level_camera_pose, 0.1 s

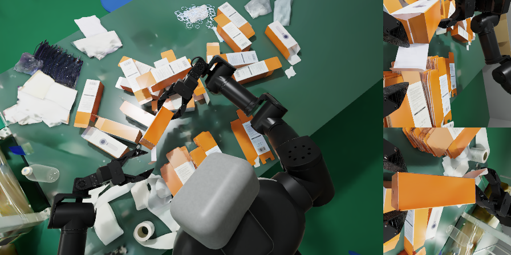R -114 935 337, -59 51 -62, -81 -36 46, 60. L -164 899 132, 81 44 39, 39 11 -92, 61. Camera 1091, 0 96 29, 100 0 0
R471734334441551438419464546060 L459725283581544539539511408061

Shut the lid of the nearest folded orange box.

R472734335441552438419464546046 L461726282573541554551518416062
